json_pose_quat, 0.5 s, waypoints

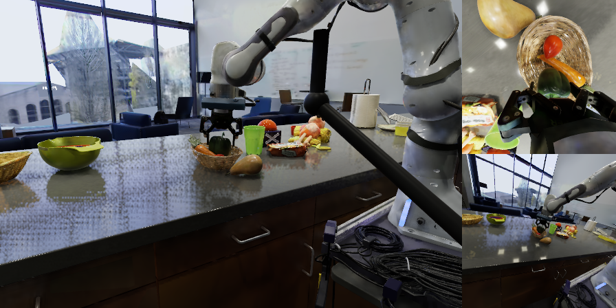R 572 220 65, 8 -1 -100, 65 76 5, 87. Camera -225 815 279, 76 -61 -24, -63 -78 0
{"arm": {"position": [0.572, 0.220, 0.065], "rotation": [0.040, 0.349, 0.936, 0.011], "gripper": 0.087}}

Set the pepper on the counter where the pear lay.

{"arm": {"position": [0.577, 0.223, 0.060], "rotation": [0.042, 0.348, 0.937, 0.012], "gripper": 0.088}}
